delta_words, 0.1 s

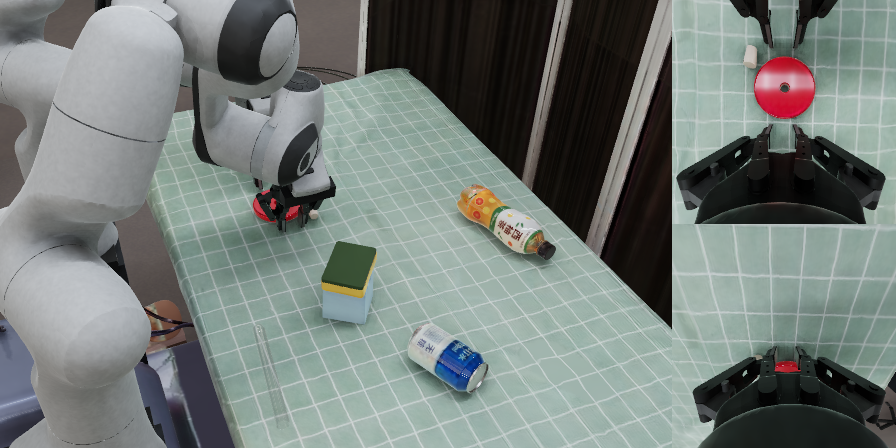R -81 877 1086, -7 98 18, -92 0 -38, 30. L -135 878 1221, 7 98 -18, -93 -1 -37, 30. Camera 901, 0 63 77, 100 0 0

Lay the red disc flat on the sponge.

R down 4 near 2 close 1 L down 3 near 5 tipaway 0 open 1
